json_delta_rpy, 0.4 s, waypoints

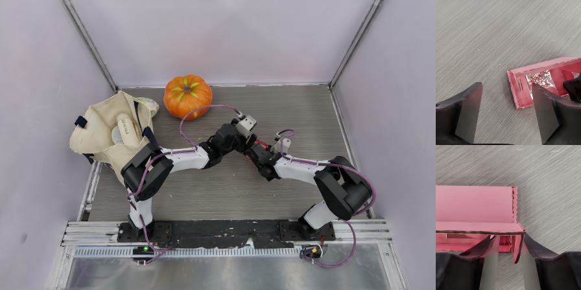R 276 -207 32, 63 -39 -67, -52 -86 1, 26. L 351 -96 119, 64 -68 -37, -73 -68 -1, 65. Camera -168 12 962, 50 1 -87, -1 -100 -2

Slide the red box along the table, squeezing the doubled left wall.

{"right": {"position": {"x": -1.1, "y": 0.2, "z": -1.9}, "rotation": {"roll": 0.2, "pitch": 0.4, "yaw": 0.2}}}
